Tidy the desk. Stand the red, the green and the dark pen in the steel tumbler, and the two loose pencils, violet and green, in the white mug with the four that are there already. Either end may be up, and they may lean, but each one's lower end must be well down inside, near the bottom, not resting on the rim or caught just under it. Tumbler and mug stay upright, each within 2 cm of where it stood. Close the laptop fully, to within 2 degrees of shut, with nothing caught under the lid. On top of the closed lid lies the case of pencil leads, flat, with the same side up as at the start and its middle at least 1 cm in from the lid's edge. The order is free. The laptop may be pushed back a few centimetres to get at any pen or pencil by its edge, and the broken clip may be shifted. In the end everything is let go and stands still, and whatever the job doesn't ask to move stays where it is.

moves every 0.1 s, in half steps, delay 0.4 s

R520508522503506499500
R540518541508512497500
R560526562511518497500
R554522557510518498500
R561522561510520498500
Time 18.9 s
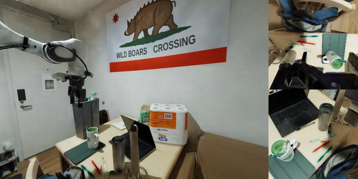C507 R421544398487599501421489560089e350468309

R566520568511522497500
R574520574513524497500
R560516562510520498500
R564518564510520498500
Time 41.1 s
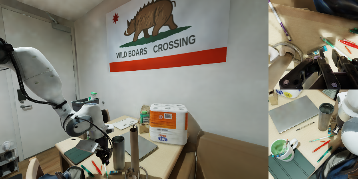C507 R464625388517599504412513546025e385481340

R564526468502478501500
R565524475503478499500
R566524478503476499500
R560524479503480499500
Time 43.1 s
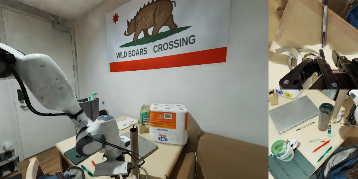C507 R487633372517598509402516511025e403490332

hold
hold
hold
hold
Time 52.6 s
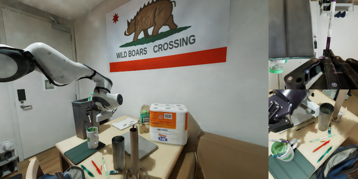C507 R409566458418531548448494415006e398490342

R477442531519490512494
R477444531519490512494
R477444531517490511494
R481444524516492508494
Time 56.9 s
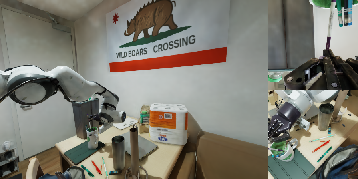C507 R409584463413517546453498412006e410507350

R512534511
R512534511
R512536511
R512536511
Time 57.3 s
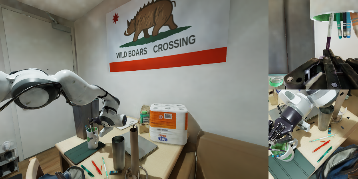C507 R410589463413517546453499412006e412510351

R511532513
R510526512
R510522512
R508518511
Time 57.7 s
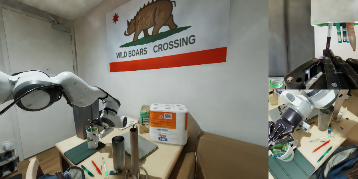C507 R410592462413517546453499412006e412512351

R508518511498498495514
R508518511498498495508
R506514510499500497508
R505510507
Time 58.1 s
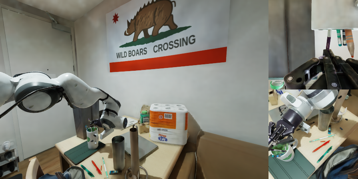C507 R410593463413517546453499412006e413513352

R503504504
hold
hold
R500496500
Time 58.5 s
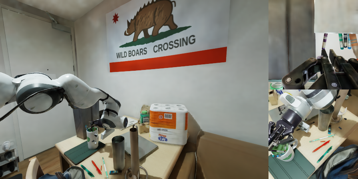C507 R411595464413519545454500411014e413514352

R498496499
R498496499
hold
hold
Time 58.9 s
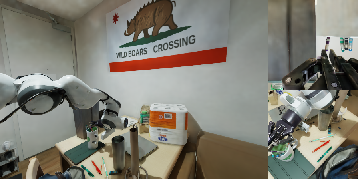C507 R411595464413519545454500411014e413515353

hold
hold
hold
hold
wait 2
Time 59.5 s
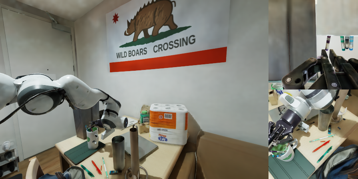C507 R411595464413519545454499411014e413515353

hold
R502470496
R505440494
R515424488495504488500
R522418480489506478500
R522446471481512468500
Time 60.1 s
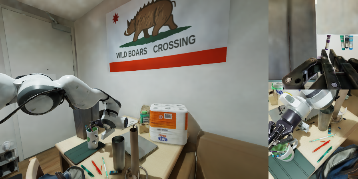C507 R412594464413518546453499412014e413513352

R518478464475516460500
R517506459471518456500
R518522453469518455500
R522528448467518454500
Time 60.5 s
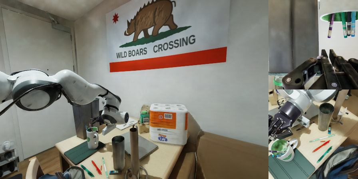C507 R416586464416525548451500413014e410508350

R527526444467518456500
R535524437467520456511
R539522432466520458511
R546522427466520458508
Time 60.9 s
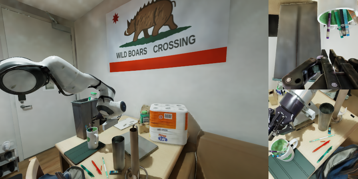C507 R420588460428549549443499418014e402496347

R549522422466522460500
R553524419466522462500
R554524417465522464500
R552530421463522463500
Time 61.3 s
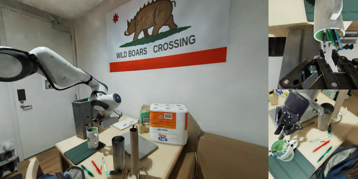C507 R426593453445570545436499424025e394488345

R549534426462522465500
R541544433461522466500
R538550439463522467500
R532560447462522469500
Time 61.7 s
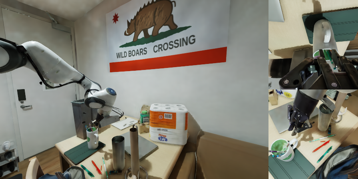C507 R436598442465586536428499431025e388483343

R529568452462522469500
R525578461461522471500
R523590469461522471500
R518570482473518479500
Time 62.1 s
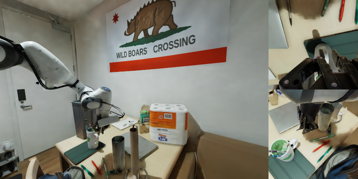C507 R442606433483597520421499439025e385483345

R517568489475516483500
R520560492477516484500
R525554495477514484500
R523546498480512485500
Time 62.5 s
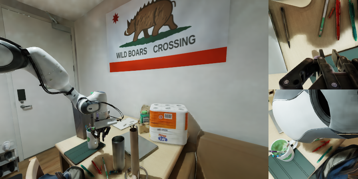C507 R444618428498600501416499446025e383485350

R521540502481510488500
R521534499482510491500
R521528498484508492500
R520522497486508493500
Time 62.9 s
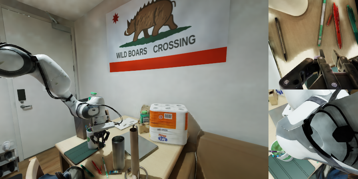C507 R444626426504600491413499451025e384489357

R518518496486508493500
R516516495485508494500
R514516494485506494500
R514514494487506495500
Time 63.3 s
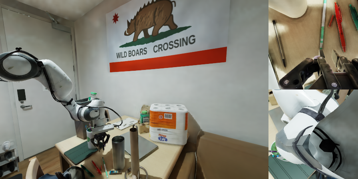C507 R444631426508599486411500454025e384493361

R514508494488506496500
R515502492491504495500
R515498492491504495500
R514496494493504496500
